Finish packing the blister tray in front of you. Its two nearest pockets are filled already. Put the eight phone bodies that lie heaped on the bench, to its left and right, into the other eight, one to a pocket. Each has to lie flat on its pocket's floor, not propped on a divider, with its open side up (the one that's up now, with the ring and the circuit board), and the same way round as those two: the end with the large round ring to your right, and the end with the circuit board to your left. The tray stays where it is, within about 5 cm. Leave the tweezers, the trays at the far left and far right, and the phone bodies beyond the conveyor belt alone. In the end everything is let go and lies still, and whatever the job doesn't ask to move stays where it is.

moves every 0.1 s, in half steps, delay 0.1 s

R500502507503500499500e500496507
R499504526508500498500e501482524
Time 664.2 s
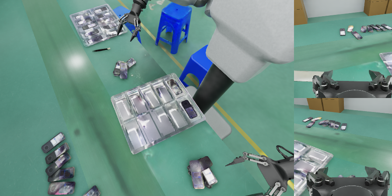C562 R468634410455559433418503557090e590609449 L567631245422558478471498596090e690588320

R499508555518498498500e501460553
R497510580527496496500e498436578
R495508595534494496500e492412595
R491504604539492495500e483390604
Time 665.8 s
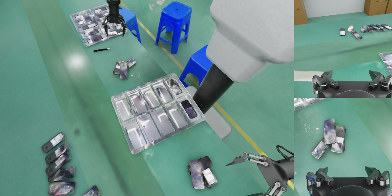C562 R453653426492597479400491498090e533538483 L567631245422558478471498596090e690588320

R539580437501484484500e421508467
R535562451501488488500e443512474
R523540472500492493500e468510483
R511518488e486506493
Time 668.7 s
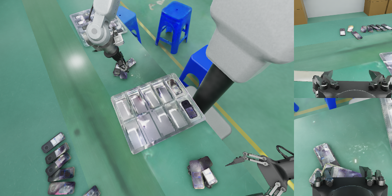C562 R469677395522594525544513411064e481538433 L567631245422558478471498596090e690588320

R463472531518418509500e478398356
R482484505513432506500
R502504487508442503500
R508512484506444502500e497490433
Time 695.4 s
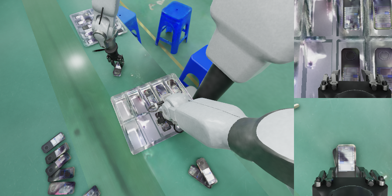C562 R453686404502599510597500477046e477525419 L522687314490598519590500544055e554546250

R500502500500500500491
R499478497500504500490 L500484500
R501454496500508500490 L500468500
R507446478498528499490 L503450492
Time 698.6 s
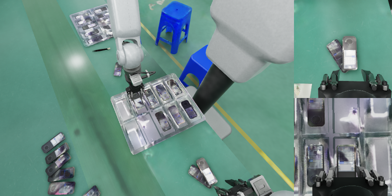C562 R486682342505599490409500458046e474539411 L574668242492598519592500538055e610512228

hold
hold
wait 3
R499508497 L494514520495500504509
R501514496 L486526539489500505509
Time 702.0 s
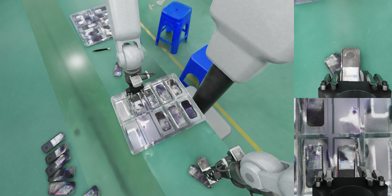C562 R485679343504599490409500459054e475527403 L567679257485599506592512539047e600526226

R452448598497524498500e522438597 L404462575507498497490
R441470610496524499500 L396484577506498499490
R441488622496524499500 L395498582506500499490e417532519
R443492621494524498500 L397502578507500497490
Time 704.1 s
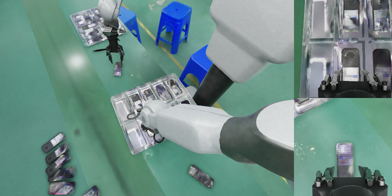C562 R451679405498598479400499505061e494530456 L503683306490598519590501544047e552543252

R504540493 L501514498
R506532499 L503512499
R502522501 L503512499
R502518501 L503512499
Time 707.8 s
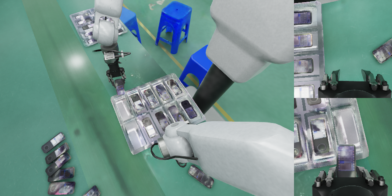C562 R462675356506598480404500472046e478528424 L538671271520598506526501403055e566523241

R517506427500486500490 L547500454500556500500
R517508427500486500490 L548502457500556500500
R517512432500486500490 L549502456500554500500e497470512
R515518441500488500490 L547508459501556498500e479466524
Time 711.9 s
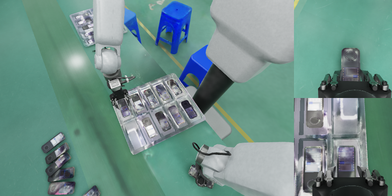C562 R468684333509598481409500458054e473536402 L562680249519598490454501411047e567522241

R496458509 L445458533501442503490
R493454517 L437474537502442501490e483488515
R486454529 L431488538500444500490e466498526
R480456537 L426492532497444501490
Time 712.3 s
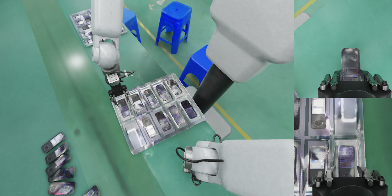C562 R467676335510598481409501457054e474531407 L550674257521598500495501400046e567519242

R476464547 L430498537499444502490
R474470550 L431502538500444500490
R473476554 L430502540500442500490
R473478554 L430502537499442502490
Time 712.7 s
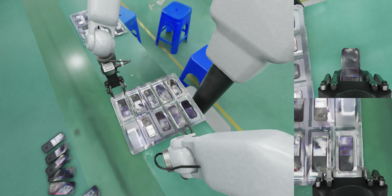C562 R462671345509598481410501457054e476526415 L536674266520598508538500408046e562522245

R474482557 L431502538499444502490
R474484557e514496555 L431502538500444500490e497536493
R474486557e514500555 L428502539500444500490e503542488
R473486554 L429502542501442503490
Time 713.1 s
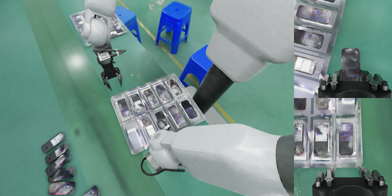C562 R457668356510598481410501457054e478524424 L523674274515598515573499431046e558527247

R471486555 L431500543501442503490
R470486557 L432500541502442501490
R472486553 L432502541502442501490e498544496
R473486552 L430504540500442500490e499550494
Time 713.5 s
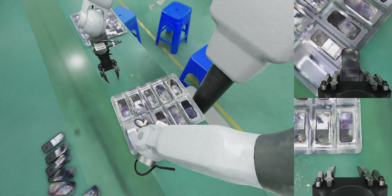C562 R452665366510598481410501457054e481523432 L508675282506598519595500469046e557534247

R476488547 L432504544502442501490
R477490542 L431504543502442501490
R481492536 L432510544502442501490
R484492531e513504528 L432516541502442501490
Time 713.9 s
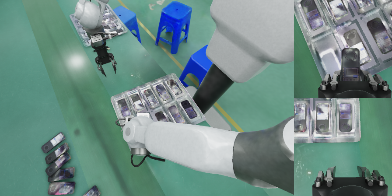C562 R448664374510598481410501457054e483523437 L495676291498598520599500512046e555544248

R487492527e511506527 L441526535502446501490e489560517
R488492521 L447534529499448502490e489562519
R492494512 L473524518500470500490
R497498505 L492508509502494501490
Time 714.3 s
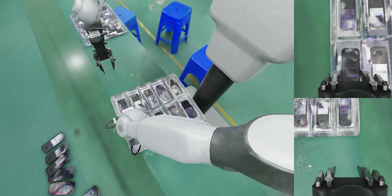C562 R446662378509598481409500458054e485523440 L485681297491598518590500543046e553552251

L495500497
hold
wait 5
L501510498
L502520497
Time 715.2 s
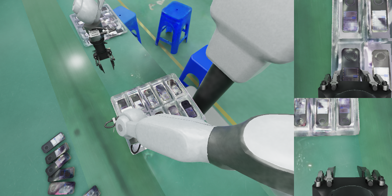C562 R446662378509598481409500458054e485523440 L485682297490598519590501544046e552554252

L502522497
L501518498e486498514
L502516501e484494516
L499512497
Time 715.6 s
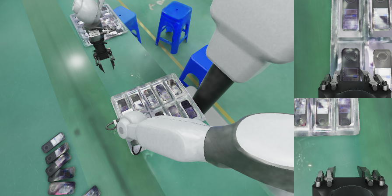C562 R446662378509598481409500458054e485523440 L485686297490598519590500544046e552555253

L498506496
hold
L503502502
hold
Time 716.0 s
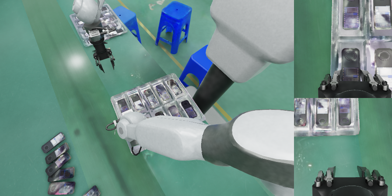C562 R446662378509598481409500458054e485523440 L485686296490598519590501544046e551555254

hold
L502500501501502498514
L502500501500502500508
L499500497500500500506
hold
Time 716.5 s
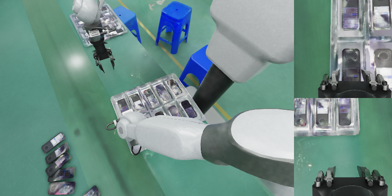C562 R446662378509598481409500458054e485523440 L485686297490598519590500543055e551555254

hold
hold
L499476497
L501452498
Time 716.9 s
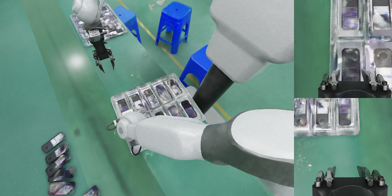C562 R446662378509598481409500458054e485523440 L485686297491598519590500543055e551552253

L502422489
L508406481
L518414459
L525428447
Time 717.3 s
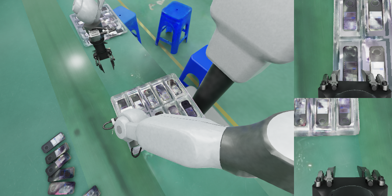C562 R446662378509598481409500458054e485523440 L487671292491598519590500544055e555544249

L528452451e531444475
L521464461e522454486
L512482479
L504494493
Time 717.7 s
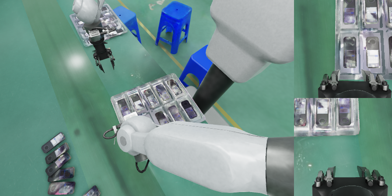C562 R446662378509598481409500458054e485523440 L491662283490598519590500544055e561534244

L502498504
hold
hold
hold
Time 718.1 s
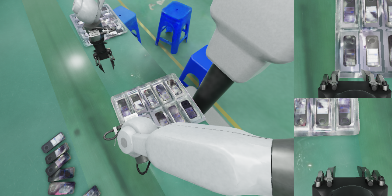C562 R446662378509598481409500458054e485523440 L491662283491598519590500543055e561533243

hold
hold
hold
hold
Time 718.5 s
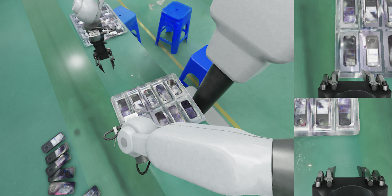C562 R446662378509598481409500458054e485523440 L491662283491598519590500543055e561533243

hold
hold
hold
hold
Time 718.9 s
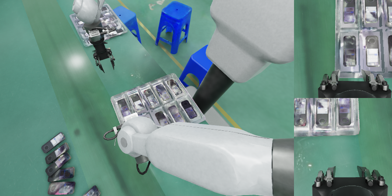C562 R446662378509598481409500458054e485523440 L491661283491598519590500543055e561533243

hold
hold
hold
hold
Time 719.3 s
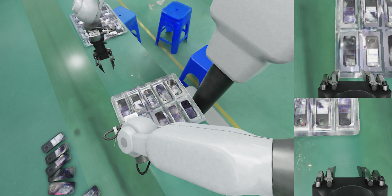C562 R446662378509598481409500458054e485523440 L491661283491598519590500543055e561533243

done
